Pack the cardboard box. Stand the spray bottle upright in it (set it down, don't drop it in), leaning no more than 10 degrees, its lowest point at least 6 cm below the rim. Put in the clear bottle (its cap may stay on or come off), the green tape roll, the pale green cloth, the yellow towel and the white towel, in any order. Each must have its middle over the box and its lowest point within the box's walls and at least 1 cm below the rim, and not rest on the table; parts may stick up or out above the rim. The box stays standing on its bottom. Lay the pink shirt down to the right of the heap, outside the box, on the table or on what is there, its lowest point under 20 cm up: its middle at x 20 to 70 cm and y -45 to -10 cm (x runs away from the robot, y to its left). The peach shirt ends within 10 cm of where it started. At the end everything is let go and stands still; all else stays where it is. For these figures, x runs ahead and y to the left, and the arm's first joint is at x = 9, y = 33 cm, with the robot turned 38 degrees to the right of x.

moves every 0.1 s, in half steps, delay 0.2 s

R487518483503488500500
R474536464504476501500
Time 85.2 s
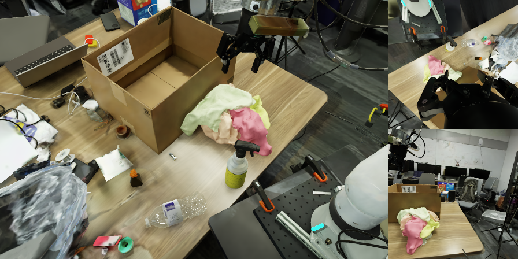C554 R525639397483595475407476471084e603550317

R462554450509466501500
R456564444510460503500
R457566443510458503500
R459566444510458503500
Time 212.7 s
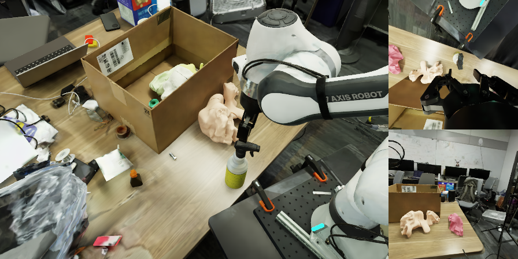C554 R531662367500600501458501409065e621556298

R499504502
R499504502
R499504502
R499504502
hold
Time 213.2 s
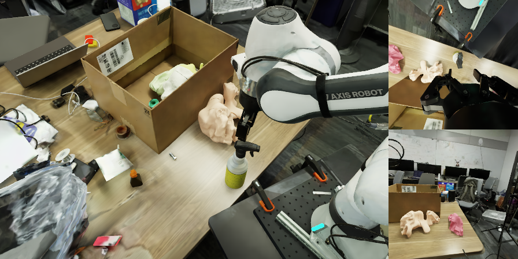C554 R531662367500600500457500410065e621556298

hold
hold
hold
hold
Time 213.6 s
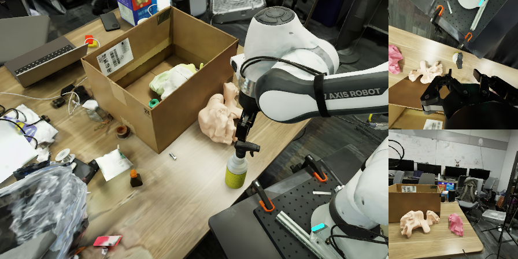C554 R531662367500600500457500410065e620555299

hold
R502530501
R502560501500498500500
R503582502500496500500
R504572501
R507568500
R506558502
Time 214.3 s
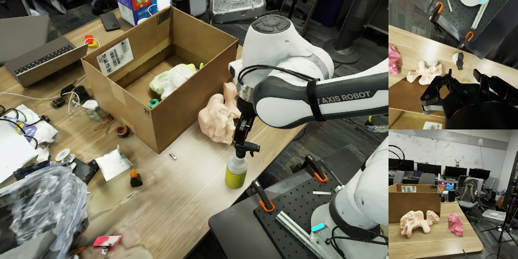C554 R530668367501600500458500409065e618554301

R506554502502496504500
R507550500502494504500
R507536500502494504500
R507530500502494501500
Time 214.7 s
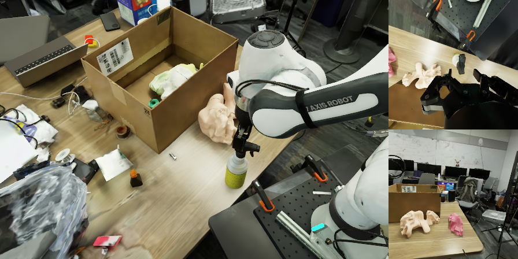C554 R530676367501600499458500409065e613552305

R507526500
R507526500502494501500
R507528500503494502500
R509528501503494502500
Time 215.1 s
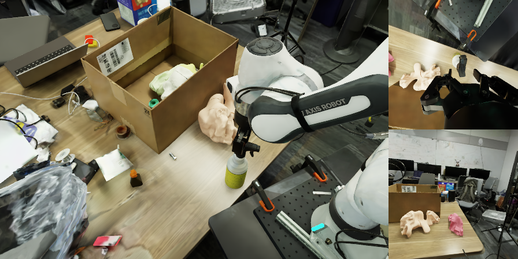C554 R530680367501600499458499409065e611551307

R509526501503496502500
R509522501
R509518501502496501460
R509512504502496501460
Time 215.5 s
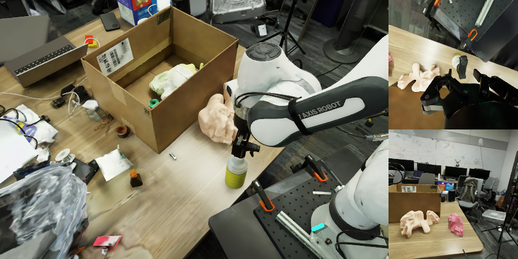C554 R530682367501600499459500409065e609551309

R509510504503496502460
R509508504503496502460
R509506504503496502460
R510506503502496501467
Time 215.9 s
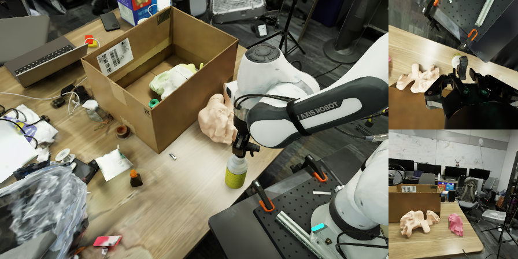C554 R530684367501600499459500409034e608551309

R509506501502496501471
R509506501502498501471
R510506500502498501471
R508504499
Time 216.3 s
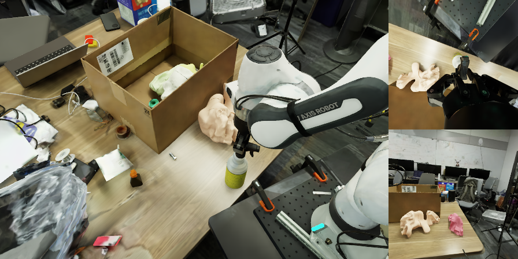C554 R530684367500600500460500408029e608551309

R508506499
R508506499
R507506497
R507506497
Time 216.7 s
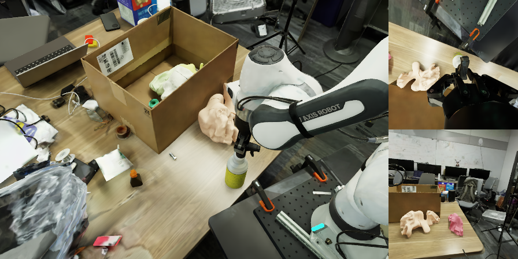C554 R531684367499600501461500408029e610551308

R506506499
R506506499
R507506497
R506504499
R507504497
R507504497
R507506497
R506506499
R506506499
R506504499
R506504499
R506506499
R503468500
R500432503
R486404512498496499490
R464376526500492500490
R439356545500486503490
R423348556500482503490
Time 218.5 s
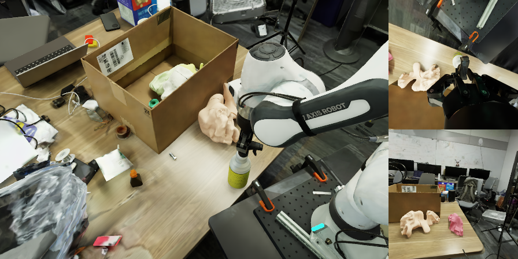C554 R532680367501600500462500407029e611552307

R439382547500488500490
R437386551498486499490
R432386554498484496490
R421374562498482496490
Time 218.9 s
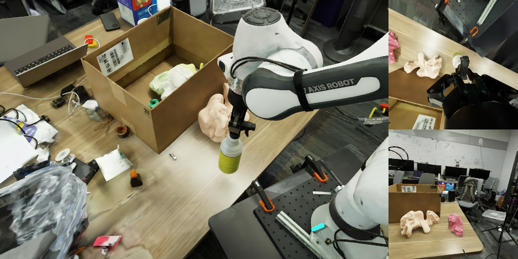C554 R524664373498600501469500405029e613552305

R411362569498480496490
R409358573498480496490
R430392556498486496490
R432392557498486496490
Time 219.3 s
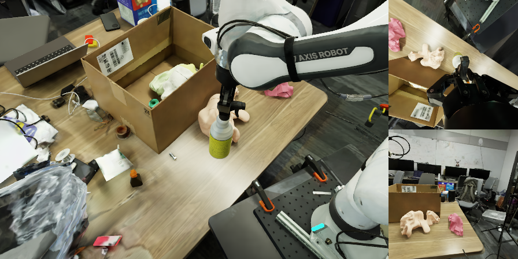C554 R515650379498600501478501402029e609551310

R432388557497484493490
R423372563499482494490
R414360569498480496490
R433390556498486496490
